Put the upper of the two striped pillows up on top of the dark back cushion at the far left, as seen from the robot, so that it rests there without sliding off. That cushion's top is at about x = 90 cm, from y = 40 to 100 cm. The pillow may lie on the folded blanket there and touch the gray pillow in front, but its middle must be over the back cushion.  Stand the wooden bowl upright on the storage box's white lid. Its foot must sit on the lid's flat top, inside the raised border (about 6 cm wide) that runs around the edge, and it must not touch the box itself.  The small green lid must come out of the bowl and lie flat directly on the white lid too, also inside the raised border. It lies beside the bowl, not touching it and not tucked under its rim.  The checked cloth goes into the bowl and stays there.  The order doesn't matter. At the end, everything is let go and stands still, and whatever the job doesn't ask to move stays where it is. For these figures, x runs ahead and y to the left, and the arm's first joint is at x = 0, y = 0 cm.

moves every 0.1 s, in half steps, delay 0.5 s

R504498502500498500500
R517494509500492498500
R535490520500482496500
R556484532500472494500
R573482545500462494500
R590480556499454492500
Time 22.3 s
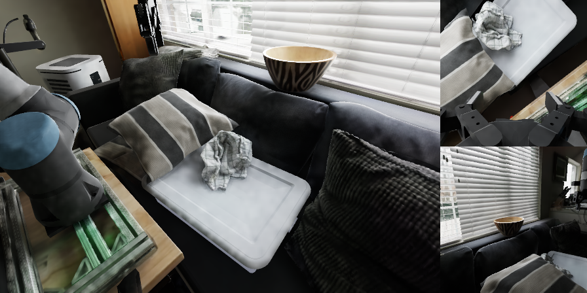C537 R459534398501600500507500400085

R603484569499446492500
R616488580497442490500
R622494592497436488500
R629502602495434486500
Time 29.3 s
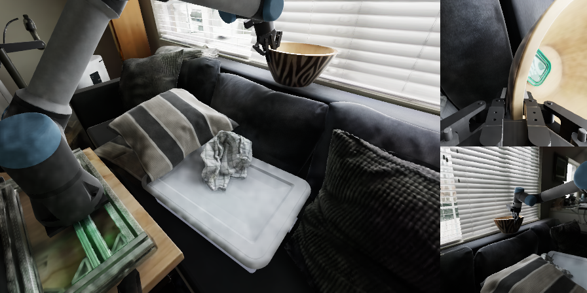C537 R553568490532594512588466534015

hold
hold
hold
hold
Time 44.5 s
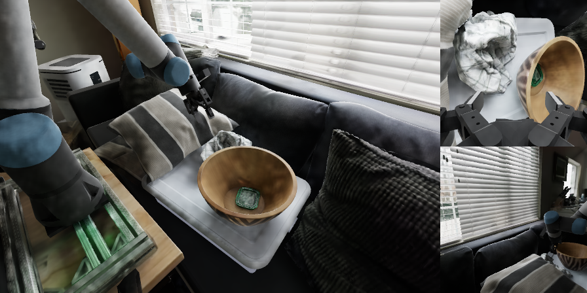C537 R478598427545582465558443442085

R321376582509454457500
R316376566513454461500
R317380548518458463500
R326386532518460469500
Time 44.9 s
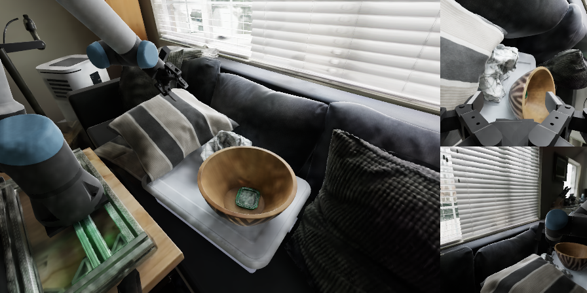C537 R457580445570567476555428459085

R339398517518464473500
R358410506516468477500
R382426498517476483500
R411444494513482487500
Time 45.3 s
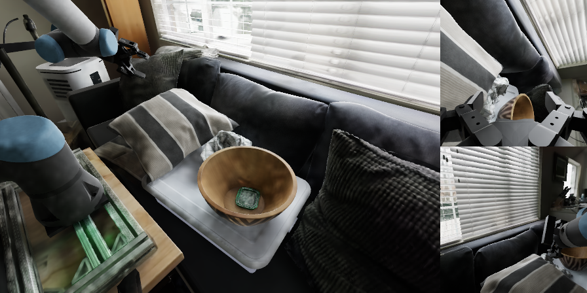C537 R420555461590544507544416469085

R446466496510488493500
R476484498504494498500
R494494500
hold
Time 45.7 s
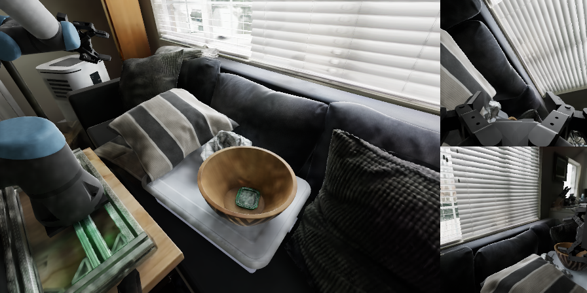C537 R393538463591527530537413468085

hold
hold
R496504504500500498500
R487516517498498494500
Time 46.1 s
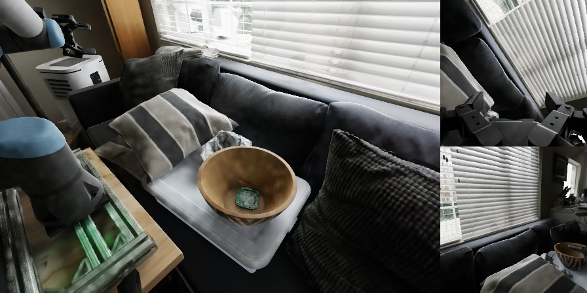C537 R387534462591524535536413467085

R474536534495496490500
R459558549493494486500
R446582558493492482500
R432604563491492479500
R424626563490490475500
R418646558490488473500
